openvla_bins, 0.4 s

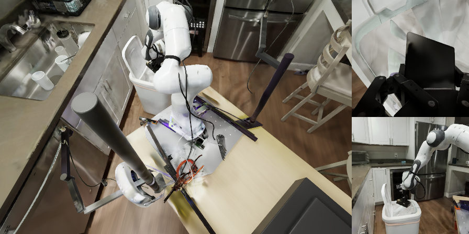R -170 -424 1460, -5 46 89, -67 64 -37, 77. Camera 765, 0 -49 -87

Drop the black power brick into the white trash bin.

128 128 128 128 128 128 106
